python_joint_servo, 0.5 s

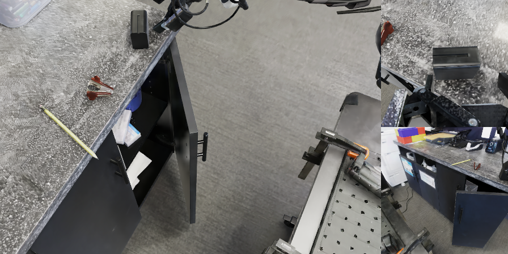R joints -9 62 -15 -70 80 137 74, 818 -190 64, 60 38 -70, 53 -85 -1, 84. Camera 405 378 798, 24 -42 -88, -87 -49 0
arm.servo_j([-0.162, 1.079, -0.258, -1.221, 1.402, 2.386, 1.284])
arm.gripper.move(0.084)

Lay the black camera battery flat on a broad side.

arm.servo_j([-0.152, 1.073, -0.266, -1.225, 1.400, 2.388, 1.286])
